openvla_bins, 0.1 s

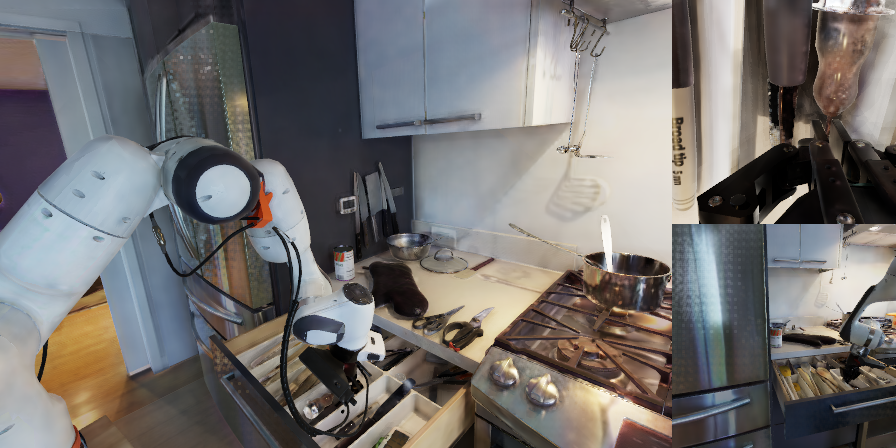R 5 440 870, -12 86 50, -70 -43 57, 10. Camera 506, -8 -97 -25

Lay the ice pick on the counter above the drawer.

128 128 128 128 128 128 29
